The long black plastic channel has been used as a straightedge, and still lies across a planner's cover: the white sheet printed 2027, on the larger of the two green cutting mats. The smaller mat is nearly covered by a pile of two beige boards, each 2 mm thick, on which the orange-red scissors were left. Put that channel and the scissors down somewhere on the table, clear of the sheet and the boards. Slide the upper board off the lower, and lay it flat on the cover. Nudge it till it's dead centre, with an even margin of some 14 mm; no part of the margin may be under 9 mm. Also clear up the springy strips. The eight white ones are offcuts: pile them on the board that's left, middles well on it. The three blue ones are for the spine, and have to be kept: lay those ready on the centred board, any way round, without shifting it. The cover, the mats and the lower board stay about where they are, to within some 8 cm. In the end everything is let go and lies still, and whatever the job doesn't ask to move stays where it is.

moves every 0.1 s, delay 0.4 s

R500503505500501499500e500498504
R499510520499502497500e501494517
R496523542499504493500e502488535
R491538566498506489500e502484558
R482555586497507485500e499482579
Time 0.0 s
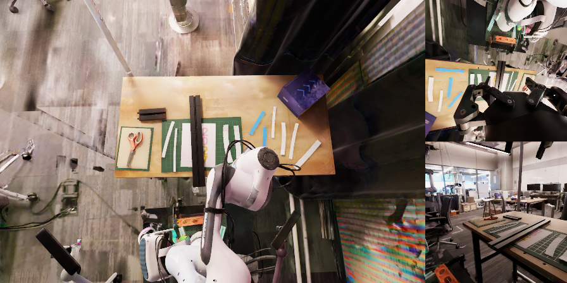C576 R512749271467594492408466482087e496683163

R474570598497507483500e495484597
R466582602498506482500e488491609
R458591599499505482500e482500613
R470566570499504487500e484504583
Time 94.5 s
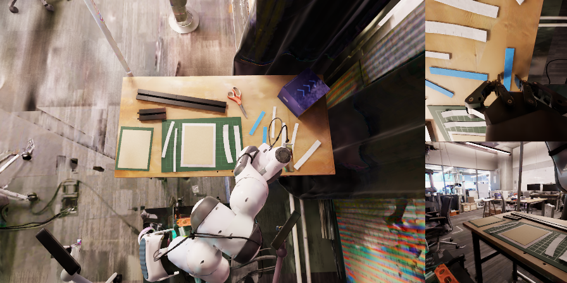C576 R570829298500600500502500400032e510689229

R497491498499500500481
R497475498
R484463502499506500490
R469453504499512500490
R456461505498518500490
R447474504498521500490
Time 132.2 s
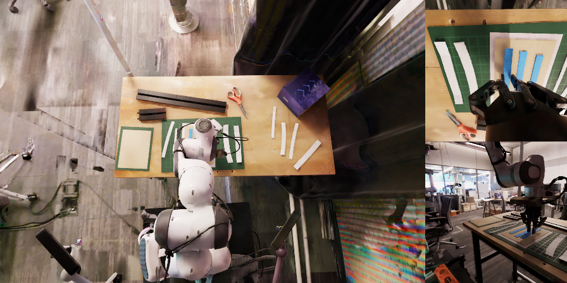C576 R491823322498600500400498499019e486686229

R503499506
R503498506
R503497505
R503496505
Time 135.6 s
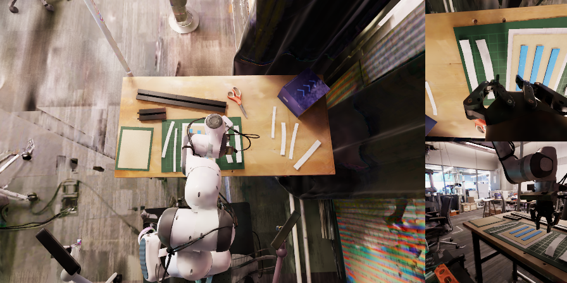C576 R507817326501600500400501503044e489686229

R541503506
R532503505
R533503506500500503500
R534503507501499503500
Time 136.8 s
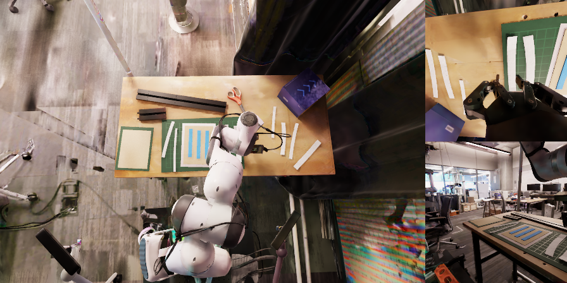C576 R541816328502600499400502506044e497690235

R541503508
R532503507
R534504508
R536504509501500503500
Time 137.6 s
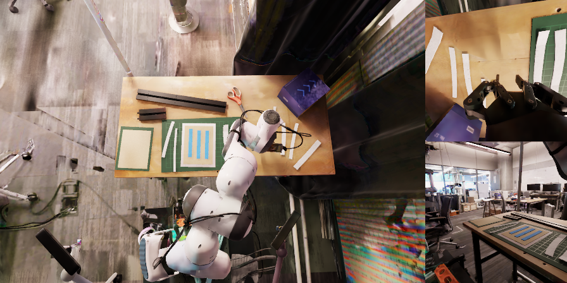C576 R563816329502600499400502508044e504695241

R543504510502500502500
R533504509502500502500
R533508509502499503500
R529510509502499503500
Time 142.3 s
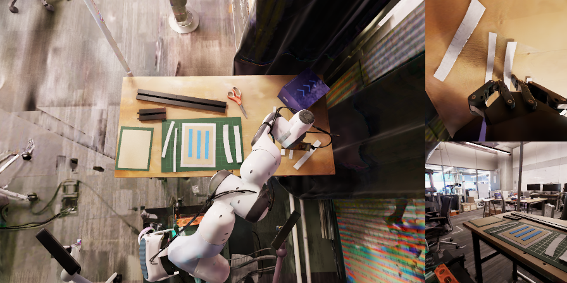C576 R599829334499600499401499510021e522717253

R485465499
R469454497
R454461493
R445474487
R442488482
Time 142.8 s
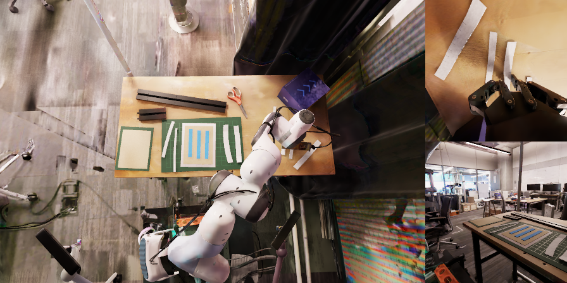C576 R599827335499600500400499510019e522716253

R457496480498502498490
R460498480499502497490
R461498480499502496490
R456497481499502496490
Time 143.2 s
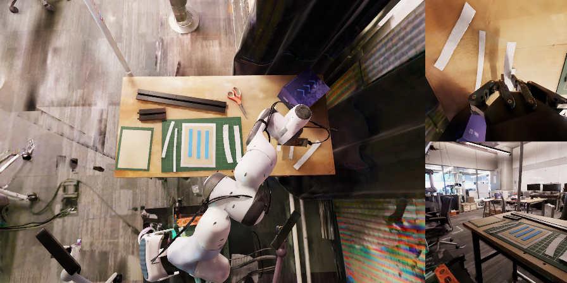C576 R588817338497600501400497507019e517709250

R464495483500502496490
R462494484500502496490
R461494483501502496490
R456495483501502496490
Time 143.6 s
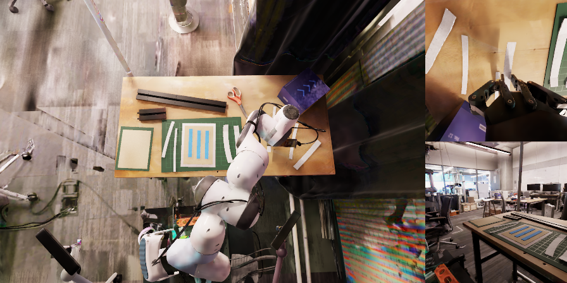C576 R576818336496600500400496507019e511703248

R465496484501502496490
R463495484501502496490
R461495485501502496490
R456496485501502497490
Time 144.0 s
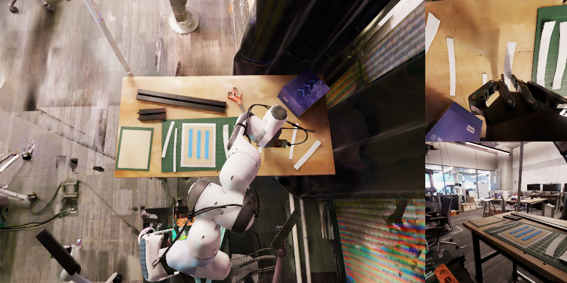C576 R564817334496600499400496507019e506699245

R465496486501502497490
R463496486501502497490
R461496486501502496490
R456496486501501496490
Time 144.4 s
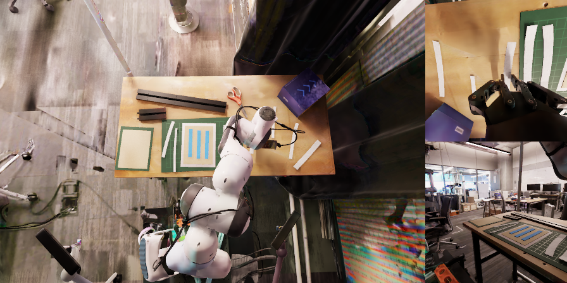C576 R552817333497600499400497507020e502695242

R464496488502501497490
R462496488502501497490
R461496487502502497490
R456496487502502497490
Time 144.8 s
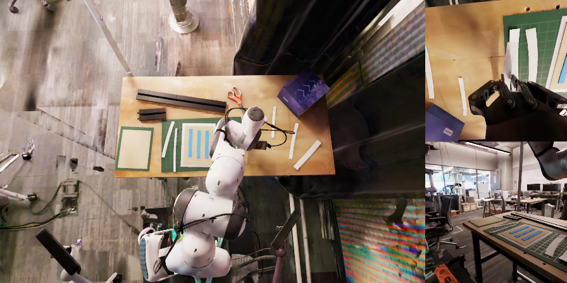C576 R541817332497600498400497507020e498692239

R464496488502502497490
R463496488503501497490
R462496488503501497490
R457496488503501497490
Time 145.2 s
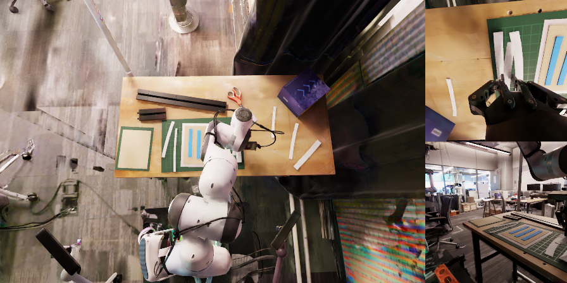C576 R529817331497600498400498506020e494690236

R465496488502502498490
R464496489502502498490
R463497488502502498490
R458497488502501497490
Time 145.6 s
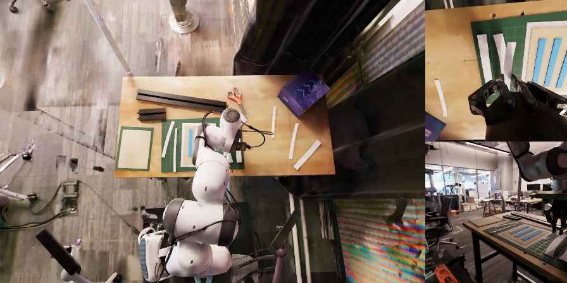C576 R517817330498600498400498506020e491688233

R466497489503501497490
R464497489503501497490
R463497489503502498490
R458497489503502498490
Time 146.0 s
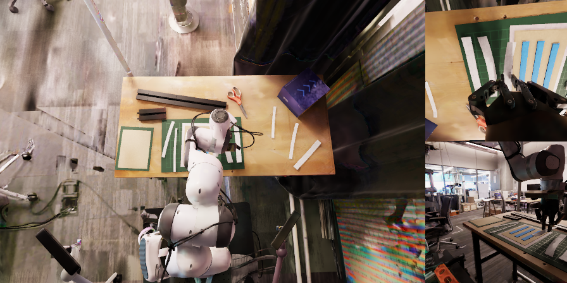C576 R505817328497600497400498506020e489687231

R467497490503501498490
R466497490503501497490
R464497489503501497490
R459497489503502498490
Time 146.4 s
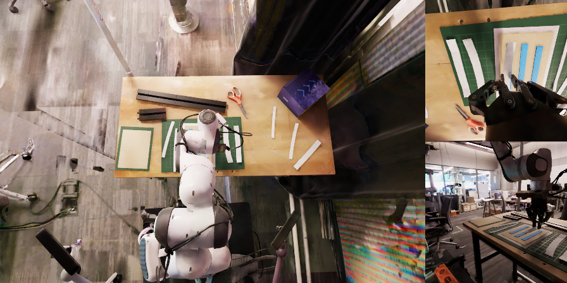C576 R493816327498600497400498505020e486686230

R468498490503502498490
R467498490503501498490
R465498490503501498490
R460498490503501498490
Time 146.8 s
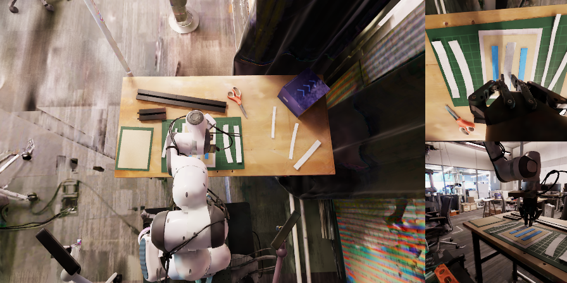C576 R482816326498600497400498505020e484686229

R468497491503502498490
R467497492503502498490
R466497492503502498490
R461497493503501498490
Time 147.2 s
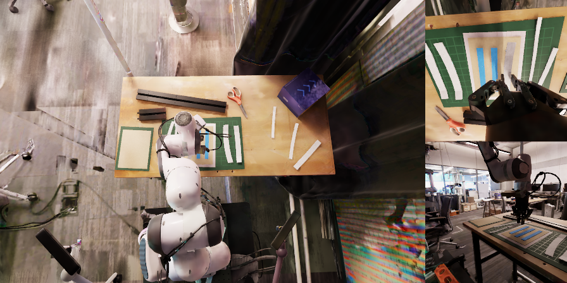C576 R470816325498600497400498504020e481686228

R469497495503501498490
R467497496503501498490
R465498497503502497490
R462499498502502497490
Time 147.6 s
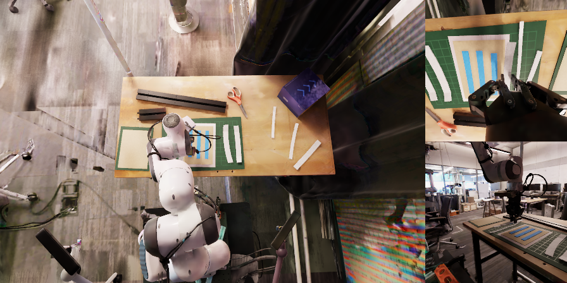C576 R458816323498600498400498504020e479686227

R468500498502501497490
R472501499501501497490
R478502499501502497490
R481502500501502497490
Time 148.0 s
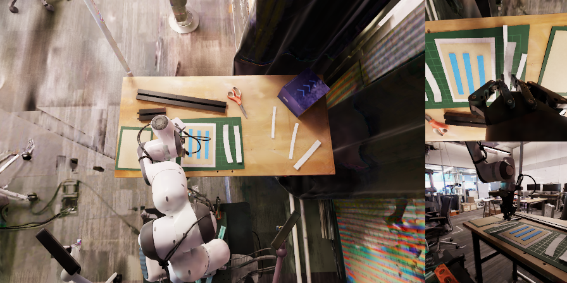C576 R447815321498600499400498504020e476686227

R483502499501502497490
R486502499501502497490
R489501499500502497490
R491501499500502497490
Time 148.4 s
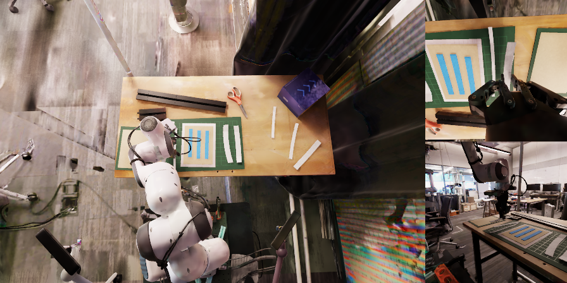C576 R437815320497600499400497503020e474686227

R492501499500501497490
R492501499501501497490
R492502499501502497490
R494502499501502497490
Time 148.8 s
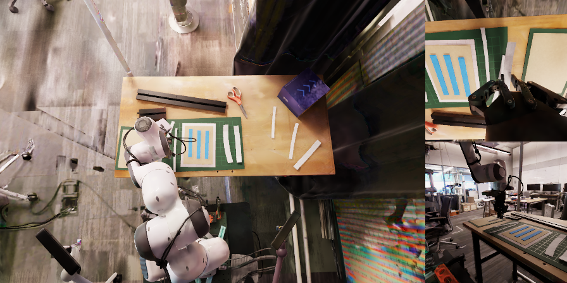C576 R432815320497600499400497503020e472687228

R497501499501502497490
R500501499501502497490
R501501499501502497490
R502501499501501497490
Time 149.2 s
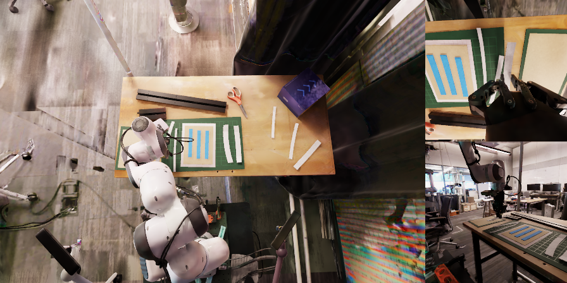C576 R429815320497600499400497503020e471687228

R502501499501501497490
R501501499
hold
hold
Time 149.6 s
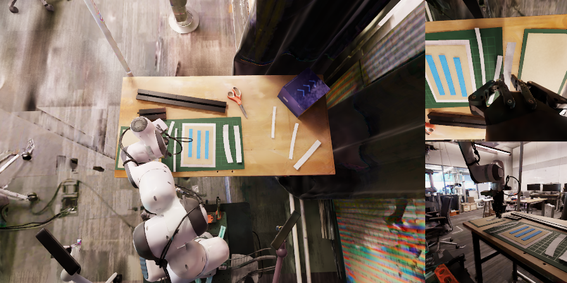C576 R428815320498600499400498503020e471688229

hold
hold
hold
R487500499
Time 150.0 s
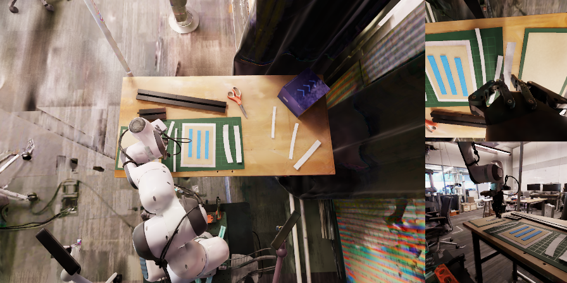C576 R428816320500600500400500504020e471688229

R471500498
R458500497
R463500498
R461501499
R460501500
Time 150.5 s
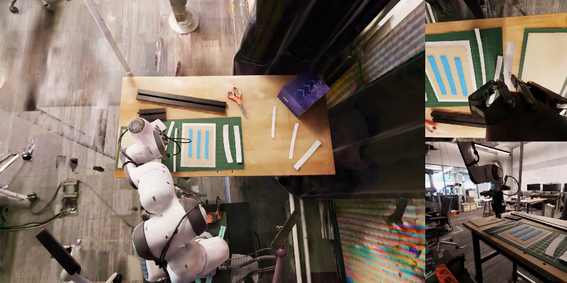C576 R427816320500600500400500504020e470688229

R455501501
R464501501
R462503501
R460505501
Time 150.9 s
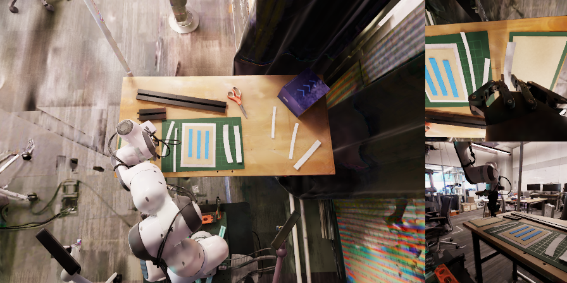C576 R416815318500600501400500504020e466689229

R456506501
R463515501
R472525501
R485525502
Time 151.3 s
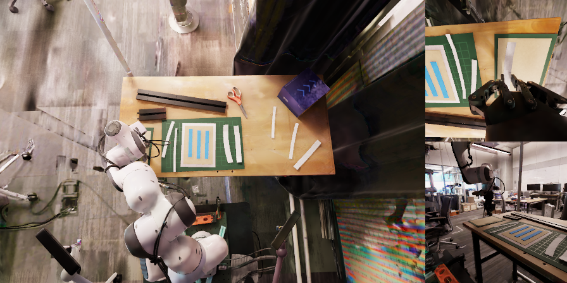C576 R404816317500600501400500504020e462692231

R492522504
R494514506
R494508506
R494504506501499503490
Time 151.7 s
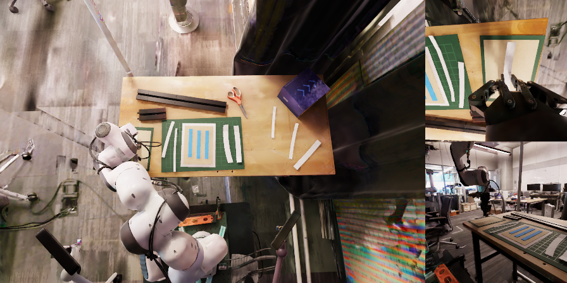C576 R395820316501600500400501504020e457695234

R495503505501499503490
R495502505501499503514
R495501505501499503511
R495501505501499503511
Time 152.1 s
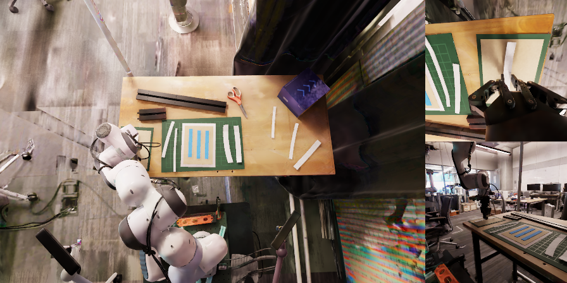C576 R394824316502600499400502504020e455698236

R496501504501499503500
R499488504
R503475503500500502500
R517473506500502501508
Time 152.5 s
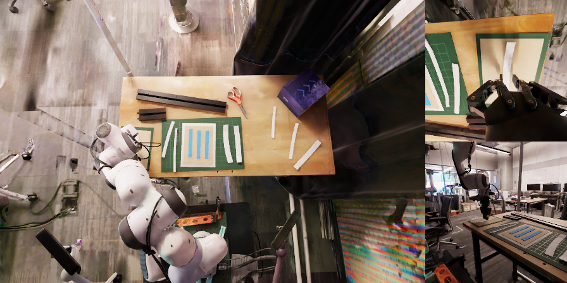C576 R394825316502600499400502504028e455698236

R532475507499503500508
R541480505498504500505
R548487504498505500500
R551492502498505500500
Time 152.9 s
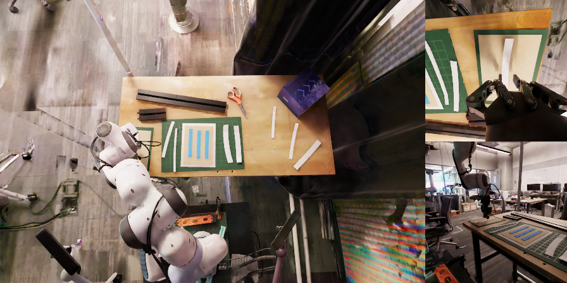C576 R393823319500600501400500505032e456698237

R550494499498505500500
R549494499498505501500
R548494500498506501500
R546494500498505502500
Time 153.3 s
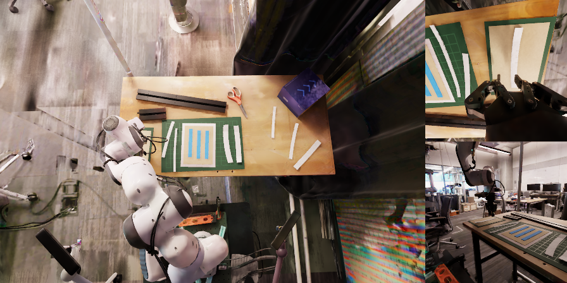C576 R405818325500600502401500511038e460696236

R543497500499504502500
R537500499499503502500
R531501497499502502500
R524501496499502503500
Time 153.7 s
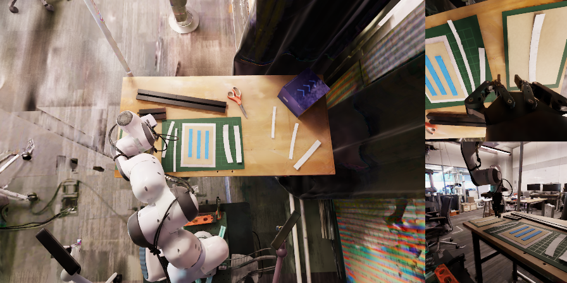C576 R418818329502600501402501517038e464694237

R519501495
R515501495
R512502494
R510502494
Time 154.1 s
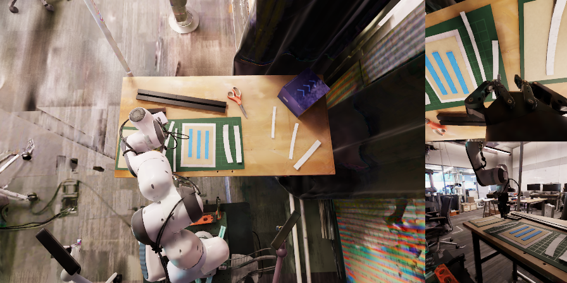C576 R429819332502600500402502522038e467694238

R509503494
R508503494
R508504495
R507504495
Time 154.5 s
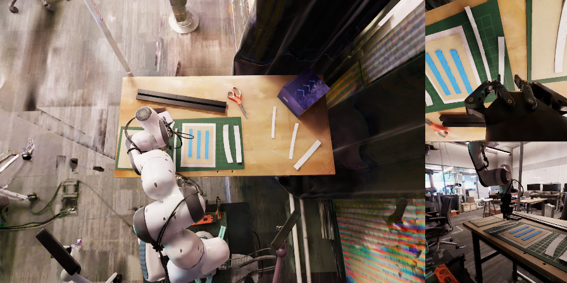C576 R434820333501600500403501523038e468694238

R505503495
R503502495
R501501495
R501500494
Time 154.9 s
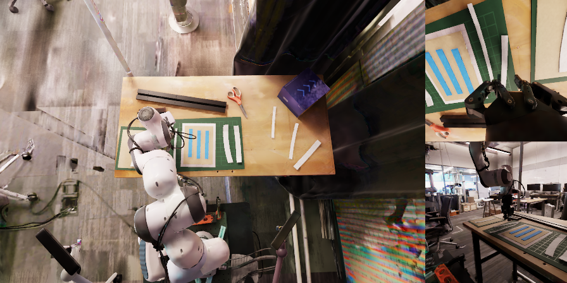C576 R436822333501600500403501523038e469694238

R501500495
R501499496
R500497496
R499496497
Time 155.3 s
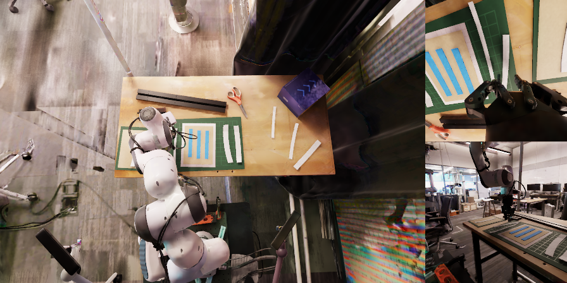C576 R437822333500600500403500523038e469694239

R499496497
R499497498
R500498499
hold
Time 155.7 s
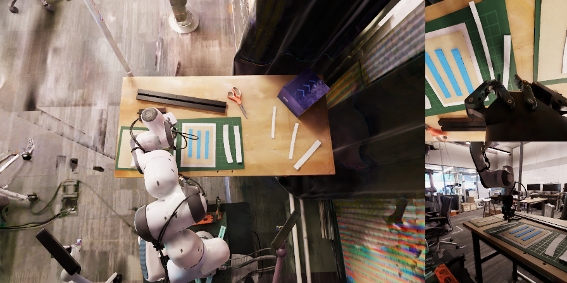C576 R437823333499600500402499522038e469694238

hold
hold
hold
hold
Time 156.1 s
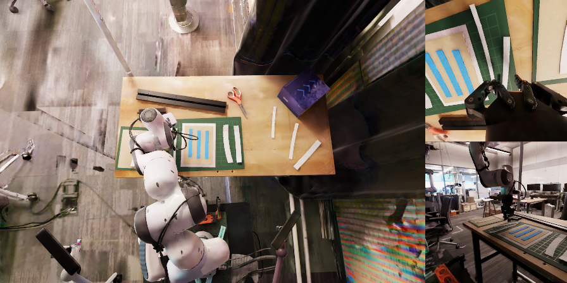C576 R437822332499600500402499522038e469693238

R501508500
R502515500
R501517501
R500518503
R499516504
R499514505
R499513505
R499512505
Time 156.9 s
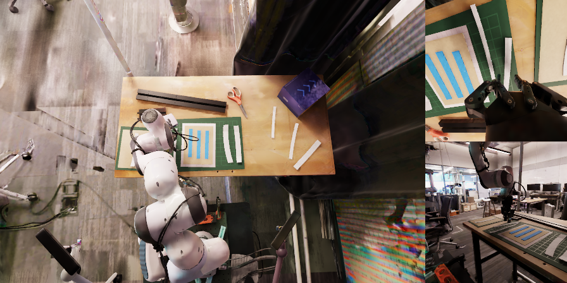C576 R438824331499600499402500522038e469694238

R499511505
R499511504
R499509504501500500462
R499508504501500500462
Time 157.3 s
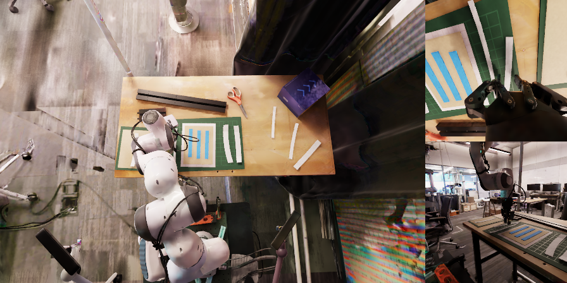C576 R438827331500600499402500522038e469695239

R499507504500500500465
R497507504500500500474
R497505502500500500484e498503503
R496505502500499500484
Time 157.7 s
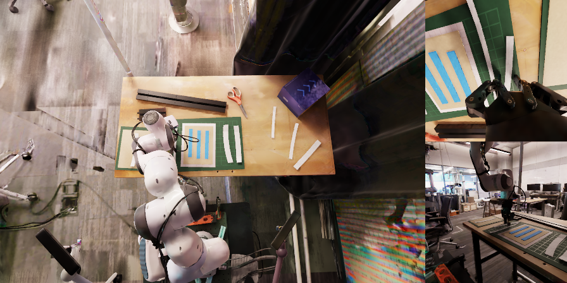C576 R438828331500600500403500522030e468695240

R496490502500499500484
R497475502
R484463497500498500490
R471455490500496500490
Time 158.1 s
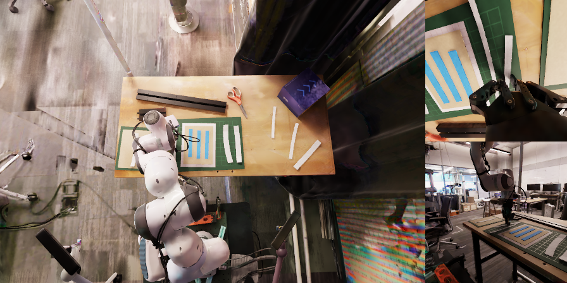C576 R439828331500600500403500523016e469695239

R459465485499495499490
R454478482499494499490
R453491482498495498490
R469499488498497498490
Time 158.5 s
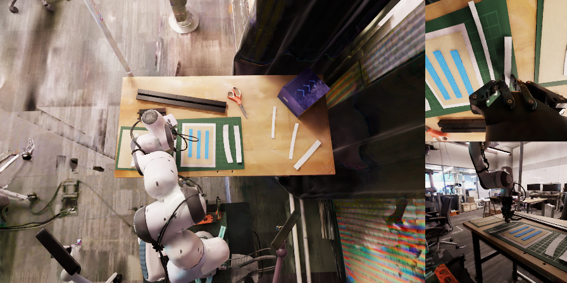C576 R436823331499600501402499521016e469693237

R470501490499498498490
R468501492499498497490
R461500490499497497490
R469501494499498497490
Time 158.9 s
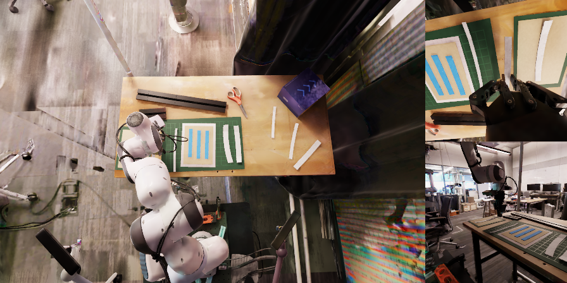C576 R423815325498600501401497513016e467690232

R467503495500497497490
R469505497500497497490
R468507497500498496490
R471507498500498496490
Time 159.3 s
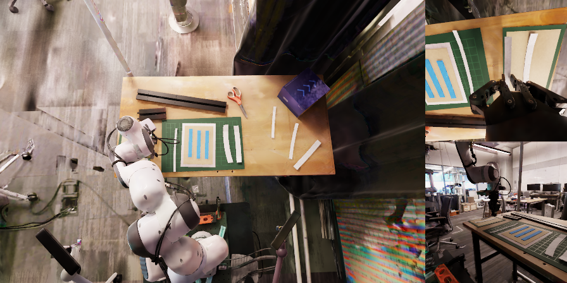C576 R413815320497600500400497509016e465690231

R479512501500499496490
R486516504500500497490
R492518507500501497490
R494517509500502497490
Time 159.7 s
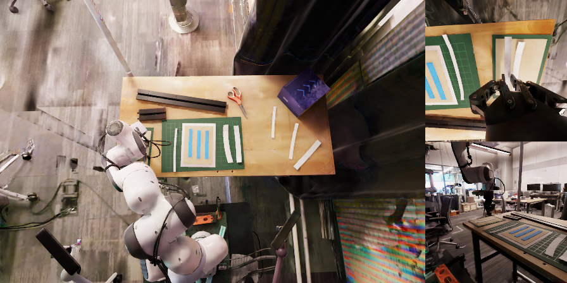C576 R403815316497600500400497504016e462691230

R493514510501502498490
R493513510
R493513510
R494511509
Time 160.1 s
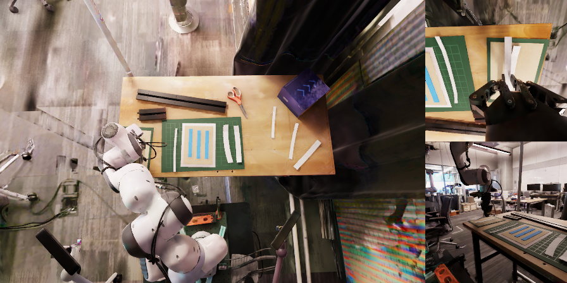C576 R400818314498600499400498502016e460693231

R494510509
R494509509
R494508509
R494508509
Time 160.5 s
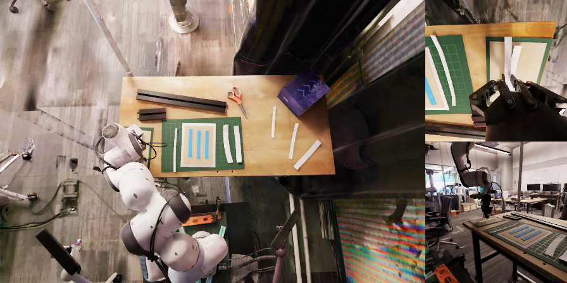C576 R399821314498600499400498502016e459694233

R494507509
R494506509
R495505509
R495505509
